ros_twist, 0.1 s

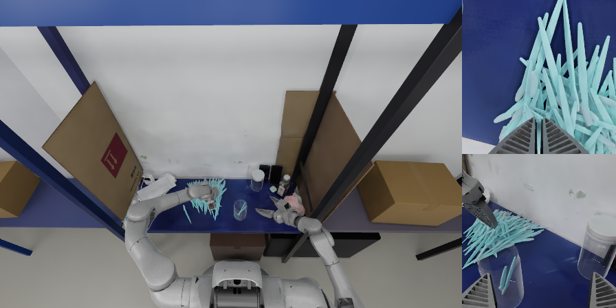R 482 -167 216, 63 57 -53, 67 -74 0, 107. L 602 147 90, 41 -5 -91, -20 97 -15, 5. Camera -74 7 1358, 63 2 -77, 2 -100 -1

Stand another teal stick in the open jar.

right_twist: {linear: {x: 0.000, y: 0.000, z: 0.000}, angular: {x: 0.00, y: 0.00, z: 0.00}}
right_gripper: {position: 0.108}
left_twist: {linear: {x: -0.081, y: -0.116, z: 0.125}, angular: {x: -0.35, y: 0.41, z: 0.49}}
left_gripper: {position: 0.002}
